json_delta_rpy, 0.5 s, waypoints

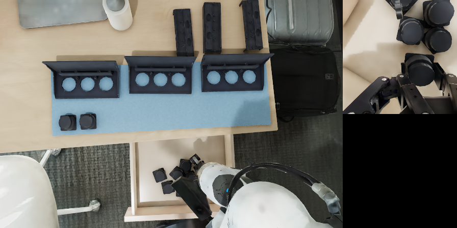R 377 89 -169, 1 2 -100, 90 44 2, 41. Camera 525 199 793, 6 -6 -100, -24 -97 4

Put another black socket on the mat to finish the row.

{"arm": {"position": {"x": 54.7, "y": 114.0, "z": 181.0}, "rotation": {"roll": -0.5, "pitch": 0.9, "yaw": -11.6}, "grip": 0.00}}
